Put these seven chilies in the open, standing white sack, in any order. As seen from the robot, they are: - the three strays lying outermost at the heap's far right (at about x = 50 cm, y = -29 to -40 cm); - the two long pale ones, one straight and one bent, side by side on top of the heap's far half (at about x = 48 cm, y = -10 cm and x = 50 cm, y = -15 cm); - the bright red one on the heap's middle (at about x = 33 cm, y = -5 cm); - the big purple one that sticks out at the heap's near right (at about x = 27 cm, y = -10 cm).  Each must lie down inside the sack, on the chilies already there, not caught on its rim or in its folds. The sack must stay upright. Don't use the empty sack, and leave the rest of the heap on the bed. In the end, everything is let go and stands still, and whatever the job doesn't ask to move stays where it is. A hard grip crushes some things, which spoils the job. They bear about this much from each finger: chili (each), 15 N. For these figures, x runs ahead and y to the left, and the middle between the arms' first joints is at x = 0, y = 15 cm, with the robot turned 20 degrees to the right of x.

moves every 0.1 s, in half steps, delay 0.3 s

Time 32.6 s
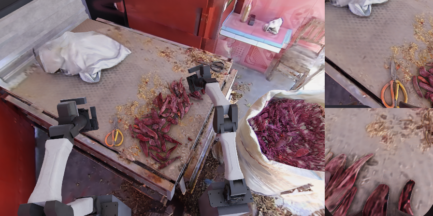C556 R544740454469567567589496545056 L411692358493569572599498512073

R491506498498500503495
R493498500499500502495
R496498502500500500495
R498498499500500500495
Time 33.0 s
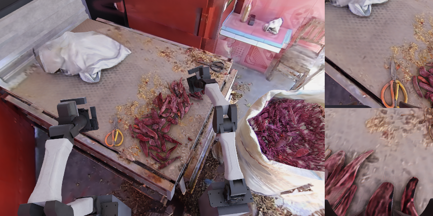C556 R543743453469569566589498545047 L411692358493569572599498512073

R500498497498500499495
R502500497498500499495
R502500497498500499495
R502500497498500499495
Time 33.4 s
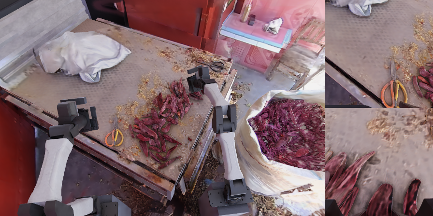C556 R542743454468568566589498545041 L411692358493569572599498512073

R502500497498500499508
hold
hold
hold
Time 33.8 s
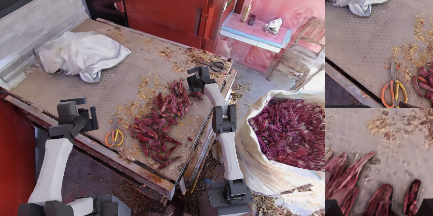C556 R542743454468568566589498545040 L411692358493569572599498512073

hold
R502474501504500501500
R501452506507500500500
R501410506513500503500
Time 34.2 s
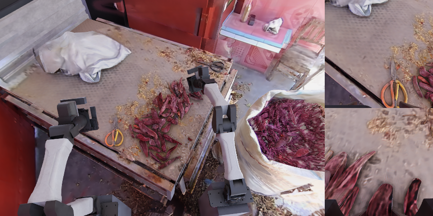C556 R542743453468569566589499545040 L411692358493569572599498512073

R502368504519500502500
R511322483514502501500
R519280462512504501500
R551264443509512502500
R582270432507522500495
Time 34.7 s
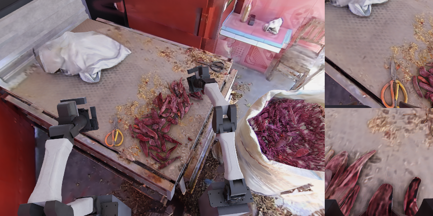C556 R542740452469570565589499545040 L411692358493569572599498512073

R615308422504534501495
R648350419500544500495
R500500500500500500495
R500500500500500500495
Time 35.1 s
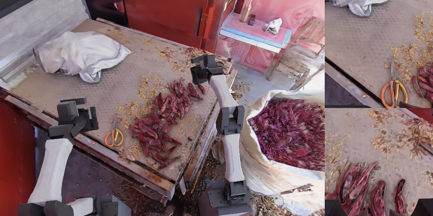C556 R544715446469568566590499544036 L411692358493569572599498512073

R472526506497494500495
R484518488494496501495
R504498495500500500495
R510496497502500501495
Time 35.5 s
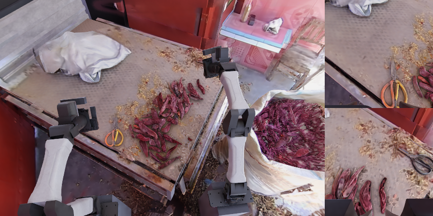C556 R555699442475565572594498534024 L411692358493569572599498512073

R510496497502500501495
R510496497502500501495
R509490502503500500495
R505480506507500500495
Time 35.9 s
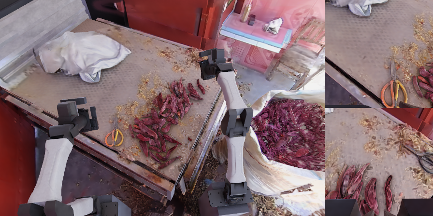C556 R552701441474567570593499536013 L411692358493569572599498512073

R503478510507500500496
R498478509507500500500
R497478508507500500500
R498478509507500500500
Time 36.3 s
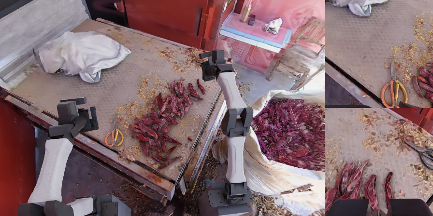C556 R553704440474568568593500536001 L411692358493569572599498512073

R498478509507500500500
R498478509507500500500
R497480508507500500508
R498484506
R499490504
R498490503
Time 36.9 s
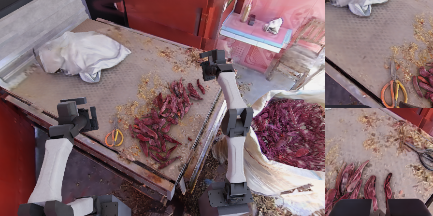C556 R553703441474568569593500536000 L411692358493569572599498512073

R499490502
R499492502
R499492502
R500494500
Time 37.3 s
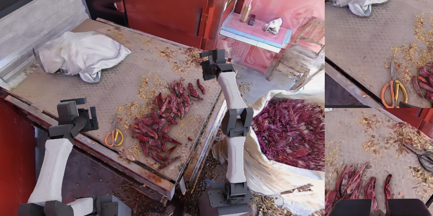C556 R553702441474567570593499536000 L411692358493569572599498512073

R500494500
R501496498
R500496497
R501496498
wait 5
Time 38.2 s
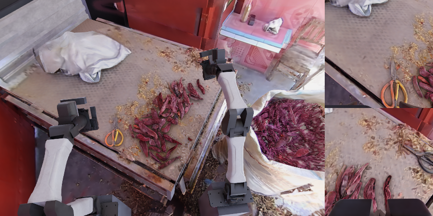C556 R553701442474566570593499536000 L411692358493569572599498512073

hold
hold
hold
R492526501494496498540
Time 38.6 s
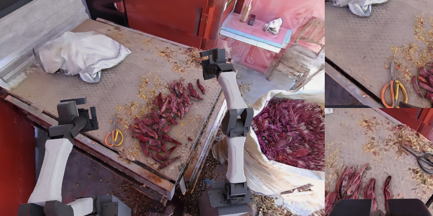C556 R553701442474566571593499536000 L411692358493569572599498512073

R482548504492492497540
R469588511488488493540
R458634515483482492522
R446668524480480493508
R442690526479480494500
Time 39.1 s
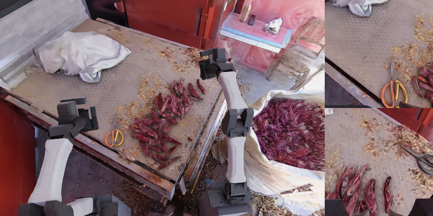C556 R553700442474565571593498536040 L411692358493569572599498512073

R451676521481484495500
R463642519488488496500
R475592516494492498500
R483566512497492498500
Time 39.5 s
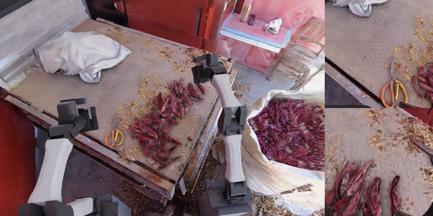C556 R547716445471570566591498542054 L411692358493569572599498512073

R487560507496494499500
R488562503494494498500
R489564501491494498500
R490566497490494497500
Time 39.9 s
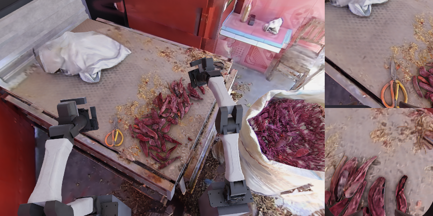C556 R544722447470570564590498544054 L411692358493569572599498512073

R489562494490494497500
R490548493491496498500
R494522495
R498504496
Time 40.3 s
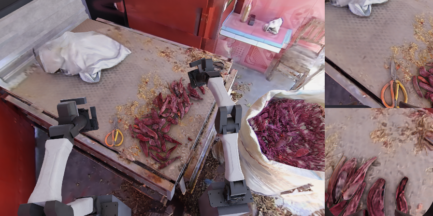C556 R544726448470571564589498545054 L411692358493569572599498512073

hold
R504500498
R504502498
hold
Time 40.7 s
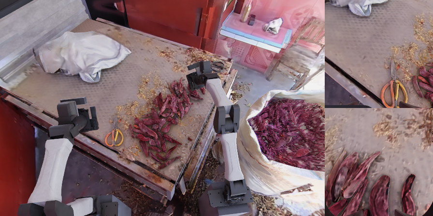C556 R542730447469572562589499547054 L411692358493569572599498512073

hold
R503496500
R503494502
R503492502
R503492502
R499498504504500495500
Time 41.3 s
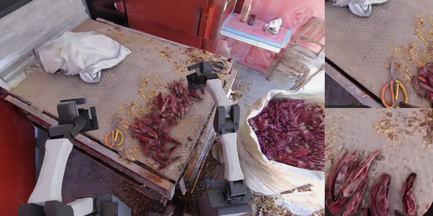C556 R542731446469573561588499547054 L411692358493569572599498512073

R494504508505498491500
R490518523509498495500
R485534536514498498500
R485550539511500499500
R491568531507500498500
R495576516498500496500
R495566509
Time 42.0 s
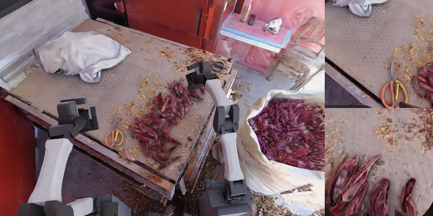C556 R541731450468570564588496548054 L411692358493569572599498512073

R497542508
R497524508
R496518505
R498518503
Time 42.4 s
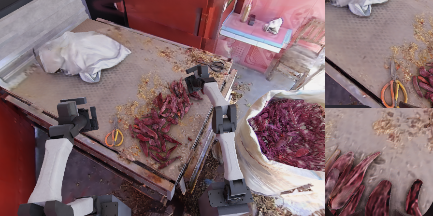C556 R541740452468570564588496548054 L411692358493569572599498512073

R497520500498502496495
R497522500498502496495
R498520499498502496495
R498516499497502498495
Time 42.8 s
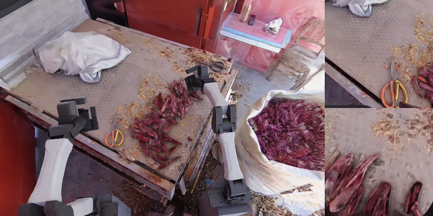C556 R541740453468569565588496548054 L411692358493569572599498512073

R502506501500502497495
R505498504501502498495
R508498503501502498495
R506500502500502500495
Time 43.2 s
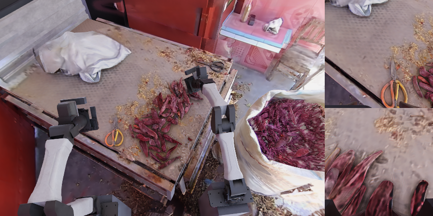C556 R540742452468570564587496549044 L411692358493569572599498512073

R506500502500502500495
R506498502500502500495
R506498502500502500495
R503500502500500500508
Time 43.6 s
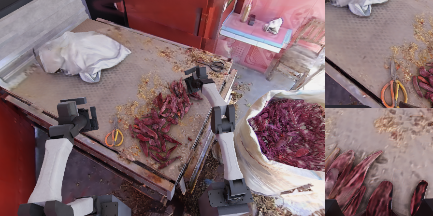C556 R540742452468570564587495548040 L411692358493569572599498512073

hold
hold
hold
hold
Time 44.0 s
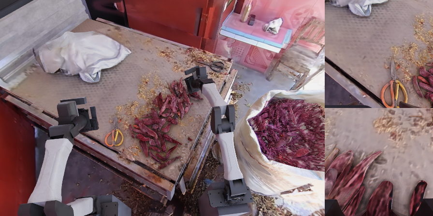C556 R540742452469570565588495548039 L411692358493569572599498512073

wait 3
R499476502504500501500
R499452504507500500500
R500408503513500503500
R500366503518500503500
R510320475513502503500
R518278451509504502500
R547254433506512502500
R574258421506520502500
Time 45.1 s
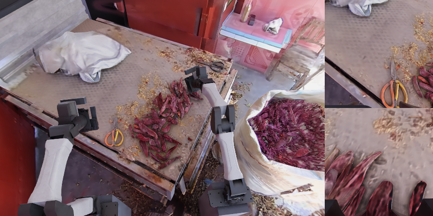C556 R540741452469570564588495548039 L411692358493569572599498512073

R608292412503534502500
R634332404498544503500
R643374393492550504500
R641400386489552504500
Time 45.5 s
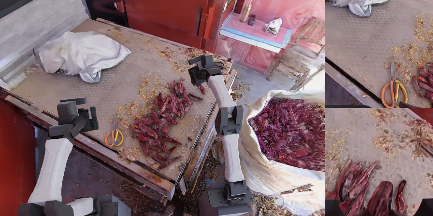C556 R545712445471568567589494545039 L411692358493569572599498512073

R637416378491554505500
R635414377494554505500
R640416378498554506500
R644418381502556507500
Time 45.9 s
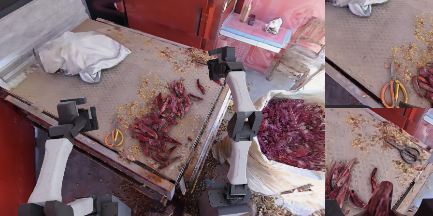C556 R567692433487568572597494524039 L411692358493569572599498512073

R647436378501558506500
R647448378501558506500
R643462380501556506500
R640470381501556506500
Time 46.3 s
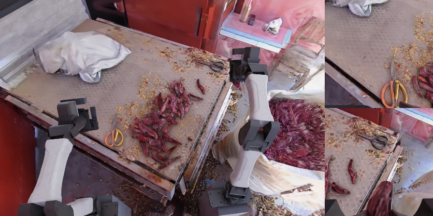C556 R590682417505569572600495498039 L411692358493569572599498512073

R637476378501554506500
R632476377504554505500
R626476370504554505500
R619474365505554504500
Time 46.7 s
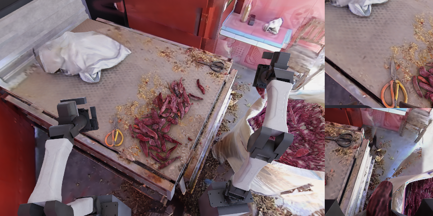C556 R617678402525570567595496469039 L411692358493569572599498512073

R622458372515554497500
R626444380524554488500
R641434396538554474500
R660424414548552461500
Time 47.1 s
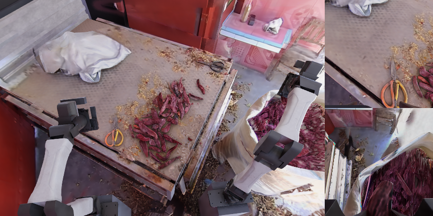C556 R641678384541571557583497444039 L411692358493569572599498512073

R650462433549544457500
R638498452547536455500
R590552476538524461500
R560576494534516463500
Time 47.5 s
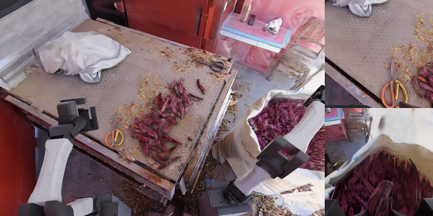C556 R665676366562561549564498423039 L411692358493569572599498512073

R500620487520508480500
R460648470511506496500
R441636459502504507500
R436614458497504513500
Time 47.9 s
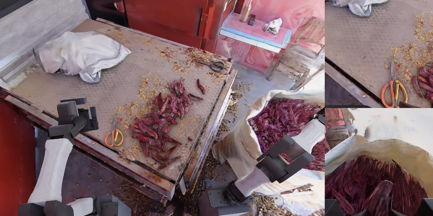C556 R678698359572553545553499415039 L411692358493569572599498512073

R461568475500504510500
R475552486500504507500
R483548492500504510500
R479558489496504515500
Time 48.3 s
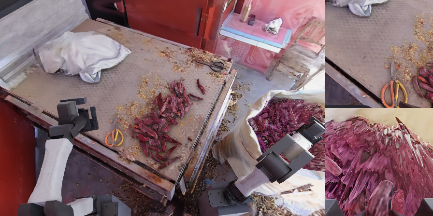C556 R667728351565564540553499415039 L411692358493569572599498512073

R480542487497504510500
R482522491500504507500
R485506493502504504515
R488504493503504502515
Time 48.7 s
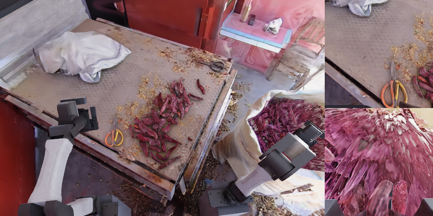C556 R665736350562569538553499415039 L411692358493569572599498512073

R488502493503504502509
R488504493503504502500
R488500496
R494496498
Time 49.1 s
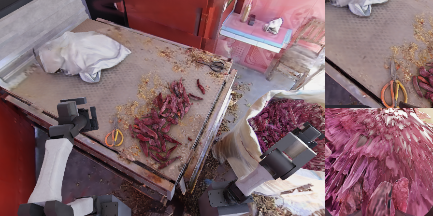C556 R664737350561570537553499415056 L411692358493569572599498512073

R500488500
R503484502
R503484502
R505484504
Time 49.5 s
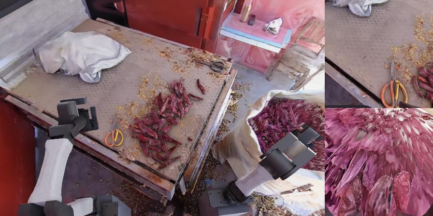C556 R662740349559572536552500415055 L411692358493569572599498512073

R506490502
R503496502
hold
hold
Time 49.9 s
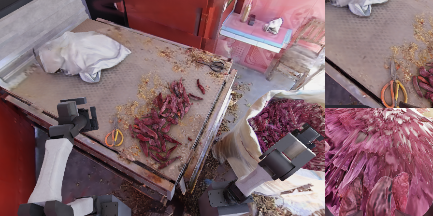C556 R662738349560571537552500414055 L411692358493569572599498512073

hold
R504478501504500495500
R508454503506500489500
R515408509511500483500
R520372513513500480500
R550286531515500477500
R575210550517500475500
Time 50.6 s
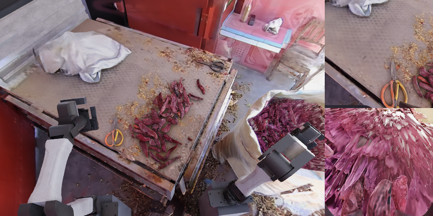C556 R663734349563568538552501414055 L411692358493569572599498512073

R549216538509498485493
R497274508498496503493
R422404490473486532500
R380490491455476551500
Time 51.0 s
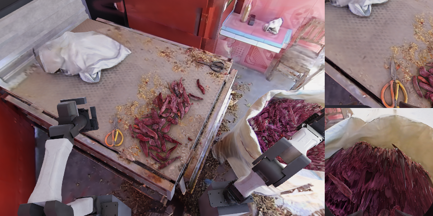C556 R674697357573550546552502415052 L411692358493569572599498512073

R353546523446456554500
R341570552442440549500
R341582572445430539500
R348574583452424529500
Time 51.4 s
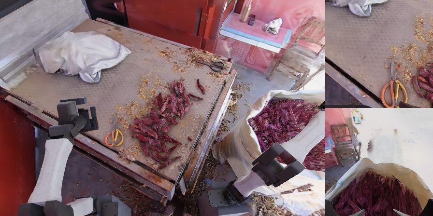C556 R670663359573546550556501417048 L411692358493569572599498512073

R356558586461422521500
R362542588469420514500
R360534584475420509500
R356532579478418506500
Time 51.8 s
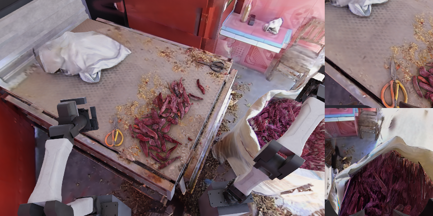C556 R647668372549566557579494439048 L411692358493569572599498512073

R354536575478418506500
R354538572479418504500
R355546570480418503500
R353554566480418503500
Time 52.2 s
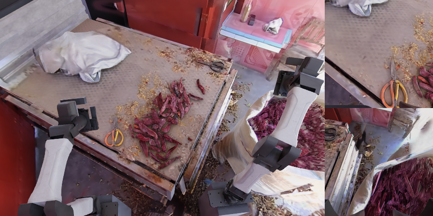C556 R626670386525572565596491473048 L411692358493569572599498512073

R354560572483418502500
R357566577489418501500
R358578583492418501500
R359588585494418501500
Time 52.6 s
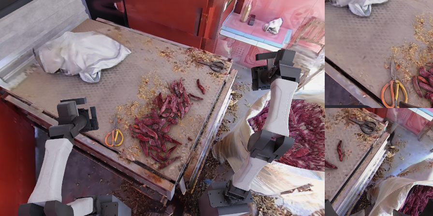C556 R604674398500576565599489512048 L411692358493569572599498512073

R360598589499420502500
R363606589502422501500
R367614584506426502500
R370616584508428503500
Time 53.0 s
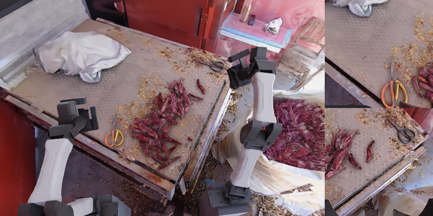C556 R583685411477578558587490548048 L411692358493569572599498512073

R383614574509436505500
R394616569509444505500
R414616553505456504500
R429614544502466504500
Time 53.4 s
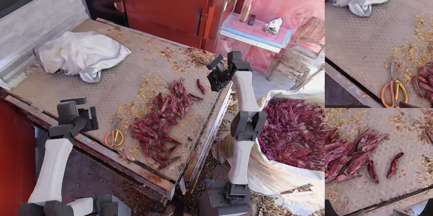C556 R563703422459579545566491574048 L411692358493569572599498512073

R448598528498474503500
R461584518496482502500
R473554512498486503500
R479532511500488503500
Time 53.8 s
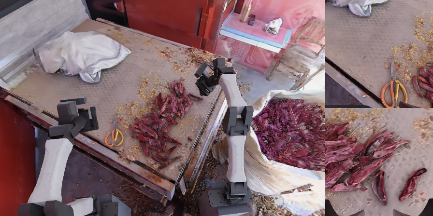C556 R552720428452580536552493585048 L411692358493569572599498512073

R481522508502490504500
R481520508502490504500
R481522505499490504500
R482524501498490503500
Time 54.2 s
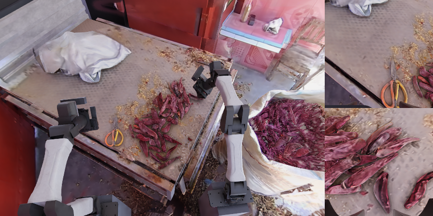C556 R550726429451581533549494587048 L411692358493569572599498512073

R484524501498492503500
R488520496496494502500
R492508497
hold
